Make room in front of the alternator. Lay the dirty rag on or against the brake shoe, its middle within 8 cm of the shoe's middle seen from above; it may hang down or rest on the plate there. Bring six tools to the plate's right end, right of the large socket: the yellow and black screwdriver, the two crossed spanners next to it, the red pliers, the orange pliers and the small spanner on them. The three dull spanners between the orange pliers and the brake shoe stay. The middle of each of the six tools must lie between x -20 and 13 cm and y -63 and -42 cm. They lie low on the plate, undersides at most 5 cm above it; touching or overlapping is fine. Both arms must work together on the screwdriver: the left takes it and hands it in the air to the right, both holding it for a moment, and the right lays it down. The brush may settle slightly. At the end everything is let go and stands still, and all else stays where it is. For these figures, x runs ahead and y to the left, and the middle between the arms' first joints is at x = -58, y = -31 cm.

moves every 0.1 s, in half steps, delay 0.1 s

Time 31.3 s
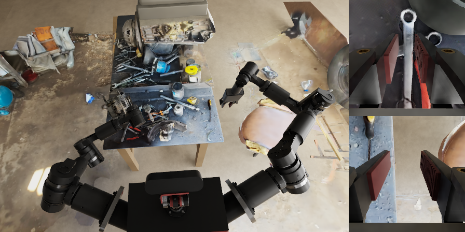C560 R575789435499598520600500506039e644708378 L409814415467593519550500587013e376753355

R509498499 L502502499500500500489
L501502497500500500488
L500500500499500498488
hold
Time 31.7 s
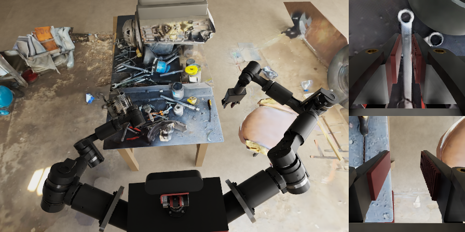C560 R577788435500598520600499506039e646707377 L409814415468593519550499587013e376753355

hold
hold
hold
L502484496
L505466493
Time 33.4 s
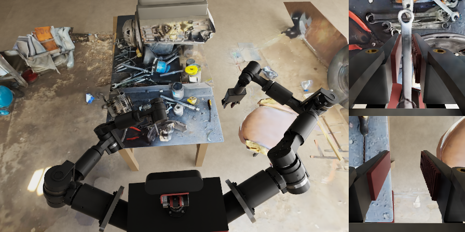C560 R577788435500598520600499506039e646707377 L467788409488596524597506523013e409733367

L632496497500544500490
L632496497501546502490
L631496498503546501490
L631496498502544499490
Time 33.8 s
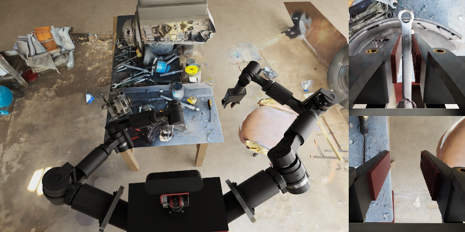C560 R577788435500598520600499506039e646707377 L495788408497596526599507487013e425725364

L628506497502544499490e572444477
L627514495504544500490e572446469
L599546500505540501490
L580576498504538500490
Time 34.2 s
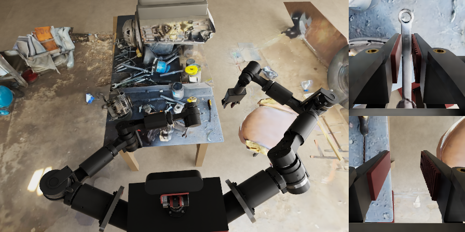C560 R577788435500598520600499506039e646707377 L521793408507596528589507455013e438717359

L546594496503528501490
L522598501503518501490e511508487
L506576503503510501490
L499550503
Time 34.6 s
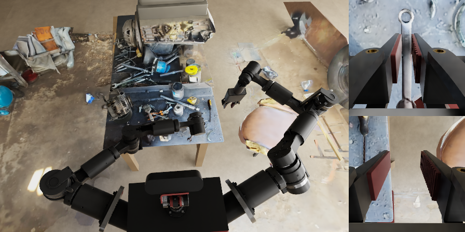C560 R577788435500598520600499506039e646707377 L528813406511596527581507441013e443718355

L498524501501502502514
L499506503501502502512
L499498503500500500511
hold
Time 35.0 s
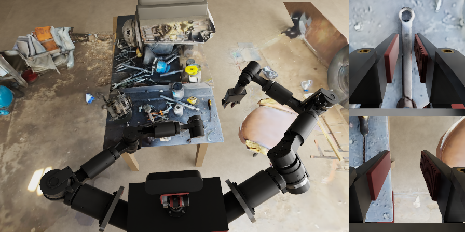C560 R577788435500598520600499506039e646707377 L527816406510596528580509441021e443718354

hold
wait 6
L500482500
L500464500
L492428502500498500500
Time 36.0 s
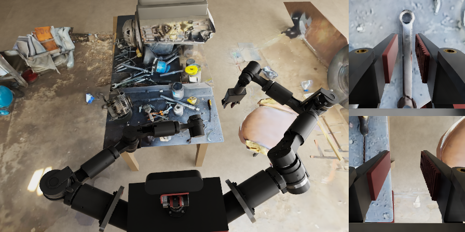C560 R577788435500598520600499506039e646707377 L528812407510595528580509441022e442715356

L482398501500496500500
L456390505499492498500
L431394505498490497500e418438566
L400422507499490498507e391458568
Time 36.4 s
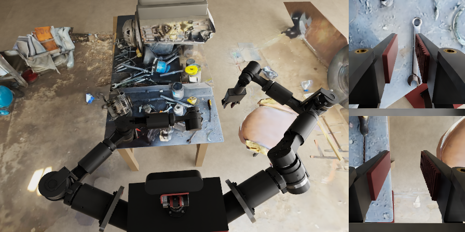C560 R577788435500598520600499506039e646707377 L519791406510596527584506446022e431707365

L378450509499488498507
L367480506499488498510
L365494507499488498507
L362500506497488499509
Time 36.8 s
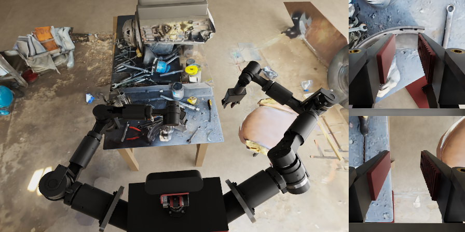C560 R577788435500598520600499506039e646707377 L493784407509596527588505454031e406705375

L364502505496486498506e373534509
L364502505498486497508e374538499
L365502502499486498506
L363502503497486499509
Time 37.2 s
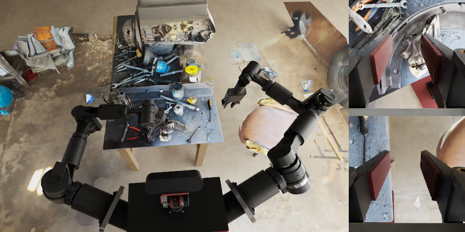C560 R577788435500598520600499506039e646707377 L469784407508596526592503461038e383710377

L363502503497488499507
L362500502499486498509
L362500502499486498506e381522451
L363504503497486499508e388524443
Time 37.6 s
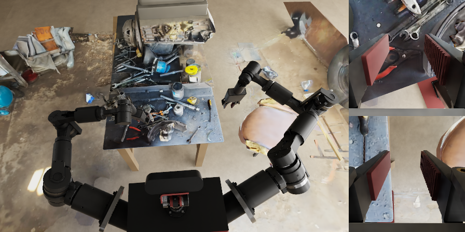C560 R577788435500598520600499506039e646707377 L437784408507596526596501471047e355712369

L365508502497486499506
L383514501499488498507
L401520500499488498505
L437534500497492499500e457518458
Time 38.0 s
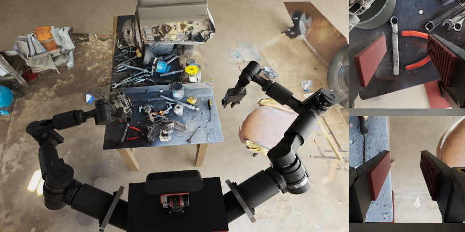C560 R577788435500598520600499506039e646707377 L413786408505597526598500479053e337714358

L469546499e483530475
L491550496
L498548497
L499526498
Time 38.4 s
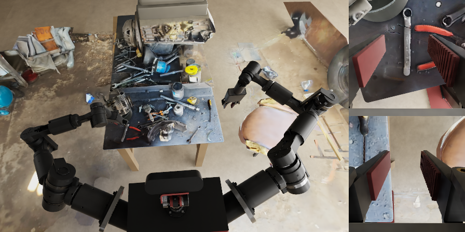C560 R577788435500598520600499506039e646707377 L409795408505597525598500481053e333717353

L499508498
hold
hold
L501516502
L503534505
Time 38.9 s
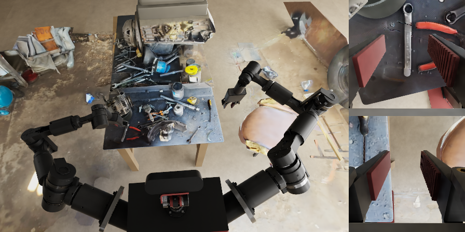C560 R577788435500598520600499506039e646707377 L409797409505597525598500481053e333719352

L505558504500500500491
L505574504500502500491
L503570501498502501493
L500560500e509540488
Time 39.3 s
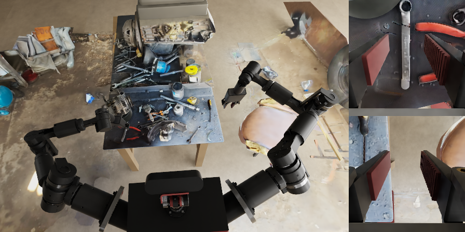C560 R577788435500598520600499506039e646707377 L410810410505597525598500480044e334723351

L500542500e506536487
L500528496
L501514497500500500460
L499504498500500500460
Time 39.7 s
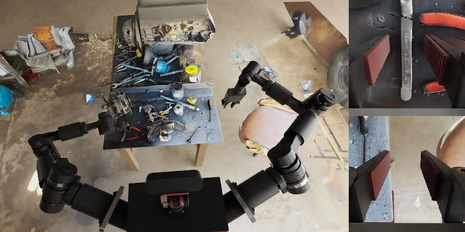C560 R577788435500598520600499506039e646707377 L411816410506597525598499480032e335728350

L500500500500500500469
L500500500500500500487
L500502500500500500487
L499502498500500500487
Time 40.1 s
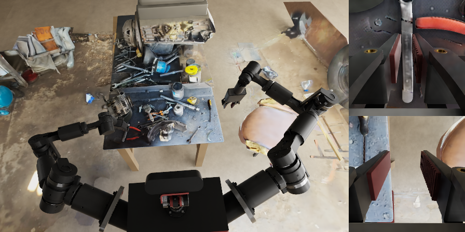C560 R577788435500598520600499506039e646707377 L411816410506597525598499480014e335728350

hold
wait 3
L501482497
L501466495
L521436488
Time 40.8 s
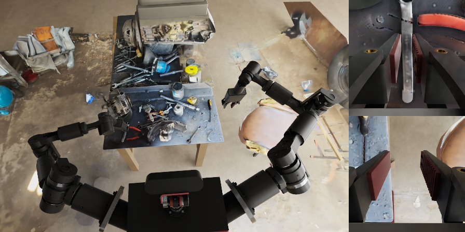C560 R577788435500598520600499506039e646707377 L410814408505597524598500480014e335727351

L539410484502502499490
L568404486502508499490
L590410484502510499490e576508555
L615432486501510497490e599520558
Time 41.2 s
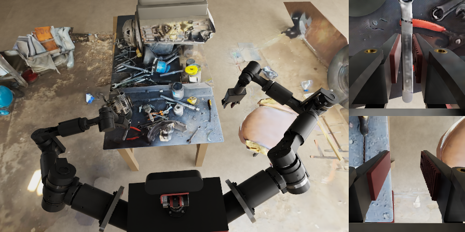C560 R577788435500598520600499506039e646707377 L422796405505597525597500477014e344725358

L629454487501510497490
L635476493501510497490
L636490495501512497490
L635496493502512499490
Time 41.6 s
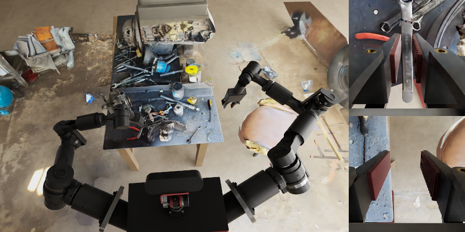C560 R577788435500598520600499506039e646707377 L449790403509597524596498471014e366727368

L635498493502512499490e622508522
L636498495501510497490e623506512
L637498492501510497490
L637498492502512499490
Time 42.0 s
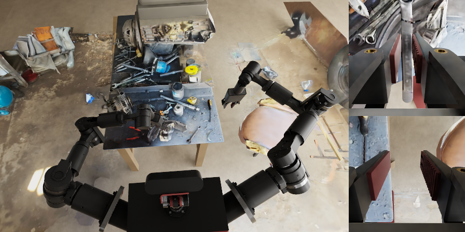C560 R577788435500598520600499506039e646707377 L476790402512596524593498464014e390726372

L635498493502512499490
L634496491501510497490
L634496491501510497490
L631510491502510499490
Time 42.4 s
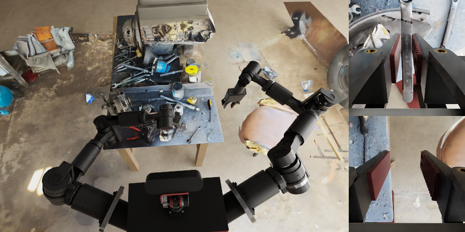C560 R577788435500598520600499506039e646707377 L503790402515596524590497457014e413722370

L627520491502510499490
L609548492499508498490
L593570492499506498490
L567588491500506500490
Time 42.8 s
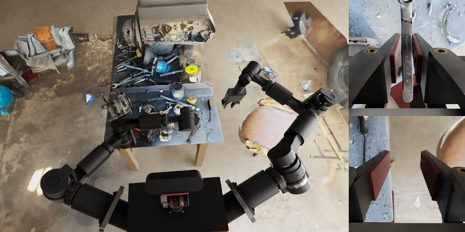C560 R577788435500598520600499506039e646707377 L526799401517596523587496451014e432720362

L548592491
L525574492e530510471
L511552496
L503524501502502499514
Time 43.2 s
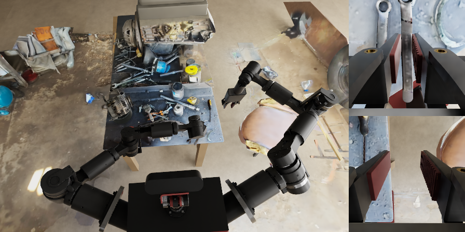C560 R577788435500598520600499506039e646707377 L533815399517596522587496450014e441722355

L501504502502502499510
L500500500500500500509
hold
hold
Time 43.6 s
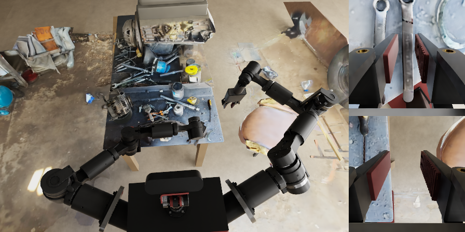C560 R577788435500598520600499506039e646707377 L533815400518596523586496450021e441722355

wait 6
L498482501
L498462501
L487424501500504500500
L473396502500508500500
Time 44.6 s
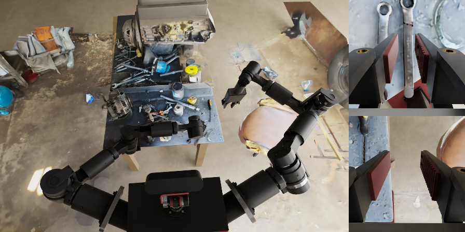C560 R577788435500598520600499506039e646707377 L533810399518596523586496449021e439719358

L451386508502512499500e431440564
L433386509502516499500e414440564
L403406513502520499510
L384430512502520499510
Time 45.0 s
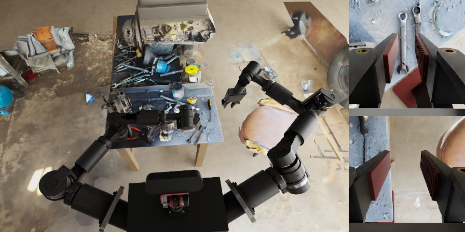C560 R577788435500598520600499506039e646707377 L519785400521595521578496438024e420710370

L370464511502520499515
L364486510502522499510
L360498510500520500515
L360500510500520500510e361538496
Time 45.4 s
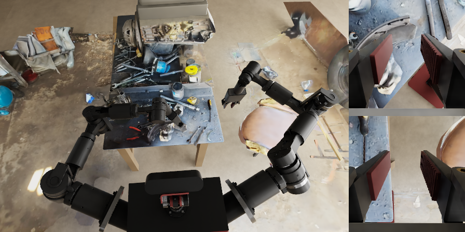C560 R577788435500598520600499506039e646707377 L492780401525595518566497425039e392711376

L360502510502520499515e362540481
L361502507502518499510
L361502507502518499515
L361502507502518499511
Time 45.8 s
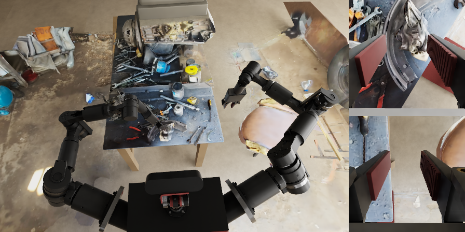C560 R577788435500598520600499506039e646707377 L463780402527595515552499414054e364716371

L361504507502518499514
L361506507502518499510e380514429
L374514506501512497510e399518427
L391522503501508497506
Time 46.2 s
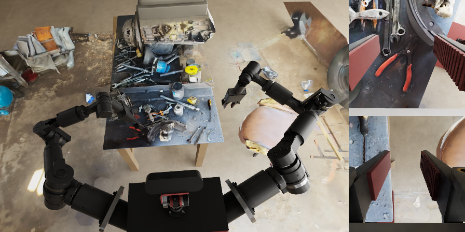C560 R577788435500598520600499506039e646707377 L439781404531594513539500408067e342717361

L424536500
L454544501498500501500
L478546499
L493546500
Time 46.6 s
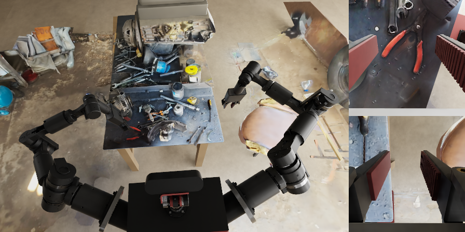C560 R577788435500598520600499506039e646707377 L426788403532594512535500406070e331719351

L497528499
L499508498e501514495
Le501510497
hold
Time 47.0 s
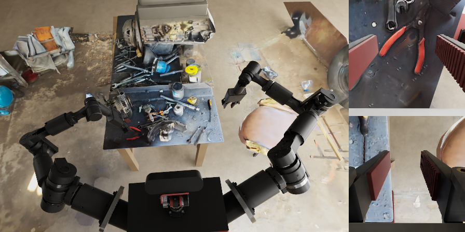C560 R577788435500598520600499506039e646707377 L425792403532594512536500407070e330721349

hold
hold
L500512493500500500496
L499524487
L499542475500500500482
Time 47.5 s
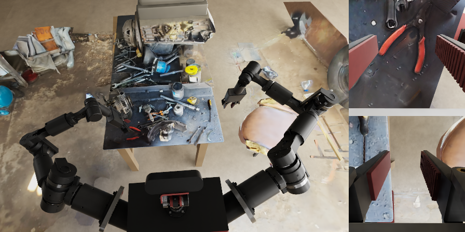C560 R577788435500598520600499506039e646707377 L425794403532594512536500407067e329722348

L499554466500500500485
L498562464500500500479
L497566467500498500490
L499564478498500501492e500538477
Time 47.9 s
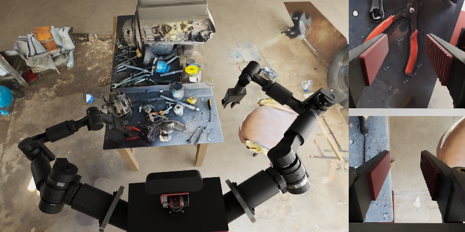C560 R577788435500598520600499506039e646707377 L425805397532594513536500407043e328726344

L498560489e508540482
L501542495
L501526497
L501512497500500500462
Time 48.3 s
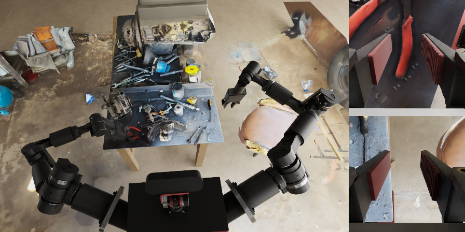C560 R577788435500598520600499506039e646707377 L425815395532594512536500407038e328731341

L501504497500500500462
L500502500500500500475
L500500500500498500486
L500500500500498500487
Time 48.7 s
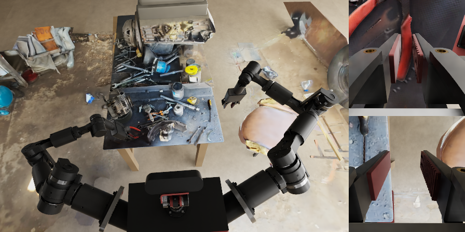C560 R577788435500598520600499506039e646707377 L425816395532594512536500407015e328732340

L500502500500500500487
hold
hold
hold
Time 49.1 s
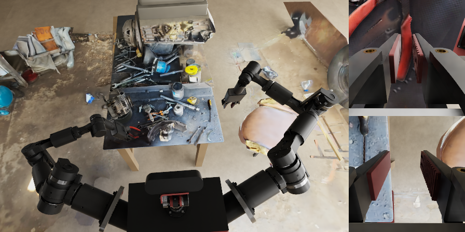C560 R577788435500598520600499506039e646707377 L425816395532594512536500407015e328731341

hold
L496482500
L494464501
L486430508
L480402514502496499490
L504398523502492499490
